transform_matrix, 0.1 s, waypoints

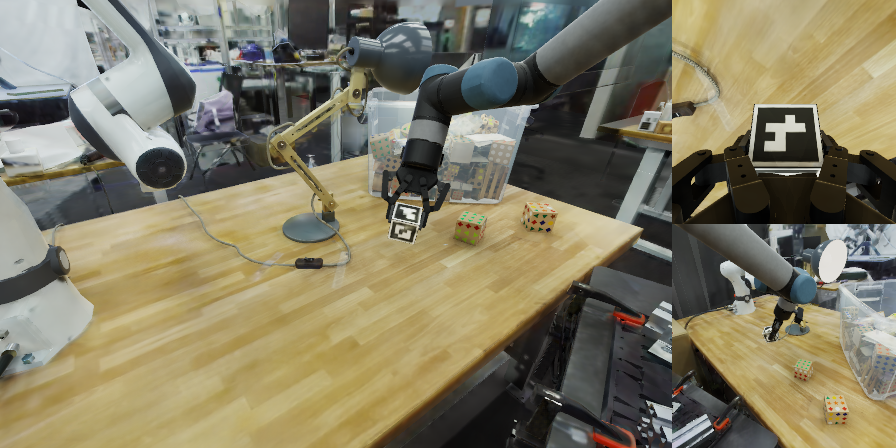R 592 -75 110, -4 49 -87, -94 -31 -13, 52. Camera 368 486 431, 51 -71 -49, -82 -57 -2
matrix: 0.328 -0.944 -0.042 0.592 -0.817 -0.305 0.489 -0.075 -0.475 -0.126 -0.871 0.110; gripper: 0.052

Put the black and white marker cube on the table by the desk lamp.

matrix: 0.199 -0.966 -0.168 0.590 -0.726 -0.260 0.636 0.018 -0.658 -0.004 -0.753 0.068; gripper: 0.012
